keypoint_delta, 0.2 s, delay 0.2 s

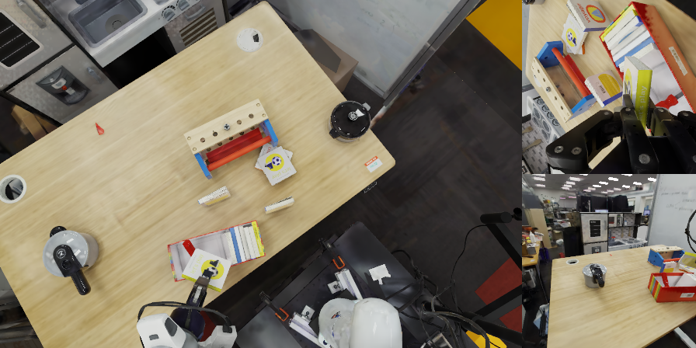R -132 820 -100, 18 77 62, -31 64 -71, 13. Camera 1044, 0 98 19, 100 0 0

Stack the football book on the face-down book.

R519498559518516472522498491
